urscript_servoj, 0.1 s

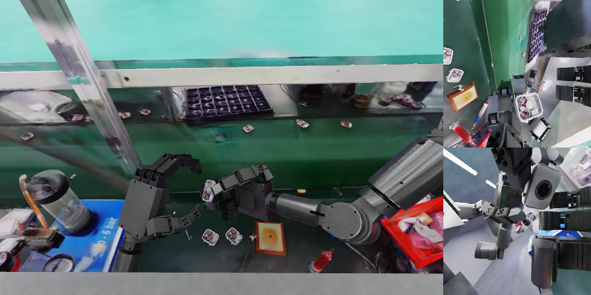R joints -18 81 126 102 -28 -54 58, 316 33 290, -29 89 36, -16 -42 89, 30, tips -58 -67 136, -69 -116 136, -34 -106 113, -6 -90 64. L joints -72 -80 -32 110 141 -50 34, 318 74 308, 29 -77 -57, 94 13 30, 73, tips -58 70 137, -72 151 129, -50 177 130, -11 105 32. Torso joints 88. Base. Camera 59 2 755, 66 1 -75, 0 -100 0
servoj([-0.3203, 1.4168, 2.1983, 1.7836, -0.4886, -0.9372, 1.0039]) # right
rq_move(194) # right
set_thumb([-0.058, -0.067, 0.136]) # right
set_index([-0.069, -0.116, 0.136]) # right
set_middle([-0.034, -0.106, 0.113]) # right
set_ring([-0.006, -0.090, 0.064]) # right
servoj([-1.2645, -1.3949, -0.5621, 1.9149, 2.4692, -0.8681, 0.5939]) # left
rq_move(110) # left
set_thumb([-0.058, 0.070, 0.137]) # left
set_index([-0.072, 0.151, 0.129]) # left
set_middle([-0.050, 0.177, 0.130]) # left
set_ring([-0.011, 0.105, 0.032]) # left
set_torso([0.088])
set_base([0.000, 0.000, 0.0000])

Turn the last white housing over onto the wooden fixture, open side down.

servoj([-0.3176, 1.4114, 2.1969, 1.7895, -0.4916, -0.9371, 1.0040]) # right
rq_move(200) # right
set_thumb([-0.059, -0.066, 0.136]) # right
servoj([-1.2609, -1.3948, -0.5644, 1.9299, 2.4660, -0.8573, 0.6010]) # left
rq_move(104) # left
set_thumb([-0.058, 0.071, 0.137]) # left
set_base([0.000, 0.000, 0.0002])
